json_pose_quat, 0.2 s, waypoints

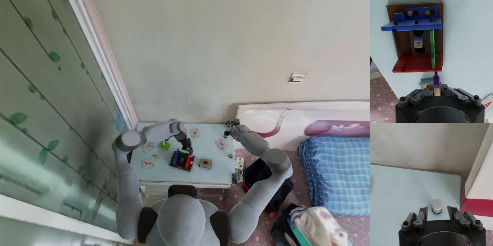R 702 -304 90, 51 9 -86, 17 -98 -1, 41. L 521 -31 114, -12 -39 -91, 96 -27 -1, 12. Camera -103 -24 1396, 56 3 -83, 3 -100 -2
{"right": {"position": [0.702, -0.304, 0.090], "rotation": [0.026, -0.960, -0.084, -0.267], "gripper": 0.041}, "left": {"position": [0.521, -0.031, 0.114], "rotation": [0.121, 0.780, 0.590, -0.170], "gripper": 0.012}}

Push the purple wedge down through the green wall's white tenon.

{"right": {"rotation": [0.027, -0.960, -0.084, -0.267], "gripper": 0.042}, "left": {"position": [0.522, -0.031, 0.107], "rotation": [0.122, 0.779, 0.591, -0.169], "gripper": 0.000}}
